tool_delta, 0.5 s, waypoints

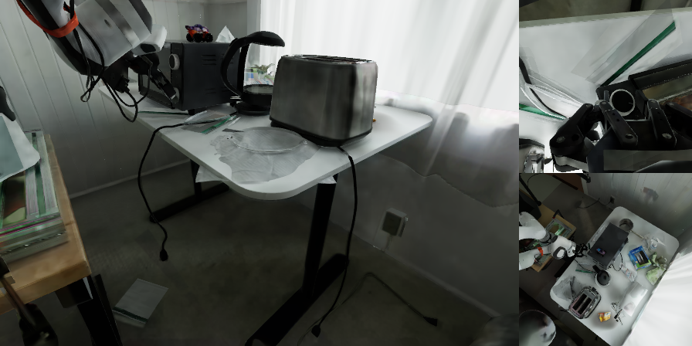R -264 170 778, 23 79 57, -64 -31 70, 46. Camera 236, 1 49 87, 100 -2 0

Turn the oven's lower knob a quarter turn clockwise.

R497498500501500507512
